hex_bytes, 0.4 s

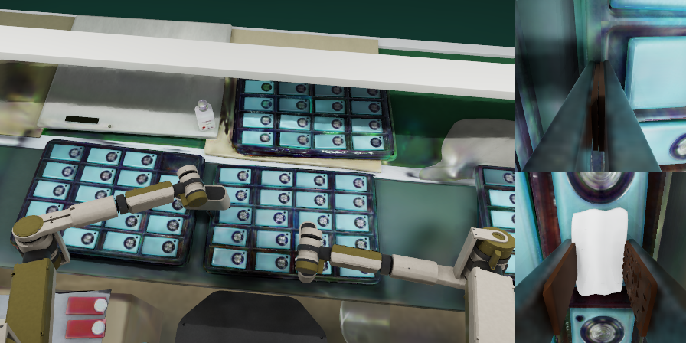R 156 1223 274, 6 100 0, -7 0 -100, 30. L -135 1224 437, 12 99 0, 99 -12 -7, 0. Camera 1261, 1 90 43, 100 -1 0

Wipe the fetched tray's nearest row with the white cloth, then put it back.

8FC80B8108057FF7EFB81800800800800800800FFF
